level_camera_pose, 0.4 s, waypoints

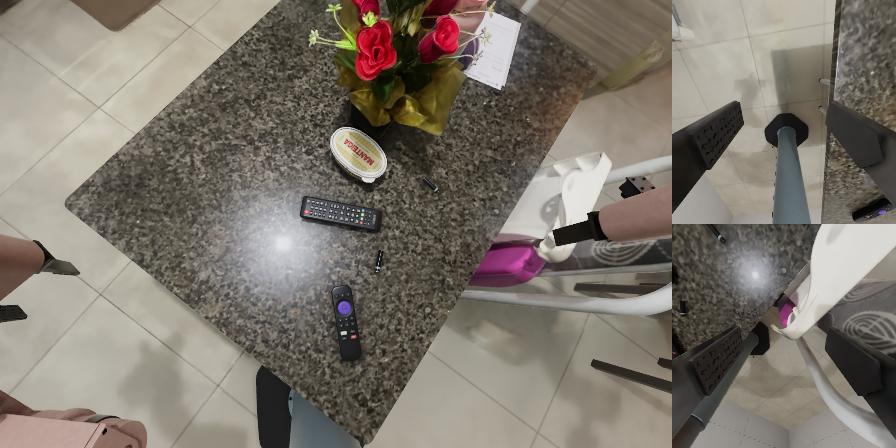R 436 429 97, -1 100 0, 100 1 10, 81. L -388 531 14, -1 100 2, 69 -1 73, 82. Camera 625, 11 97 23, 99 -11 0
R609607274499600500600501510081 L403633254499600502569499573082

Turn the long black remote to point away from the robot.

R599610277494600499597506523081 L404633253
